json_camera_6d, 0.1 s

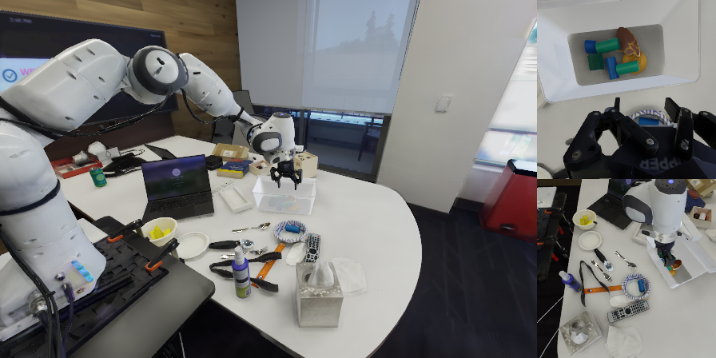R 88 37 989, 12 79 60, 94 10 -31, 74. Camera 654, -2 -89 -46
{"arm": {"position": [0.088, 0.037, 0.989], "rotation": [0.305, -0.606, 0.735, 0.945, 0.096, -0.313], "gripper": 0.074}}

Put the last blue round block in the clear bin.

{"arm": {"position": [0.088, 0.055, 0.945], "rotation": [0.355, -0.544, 0.761, 0.929, 0.111, -0.354], "gripper": 0.075}}
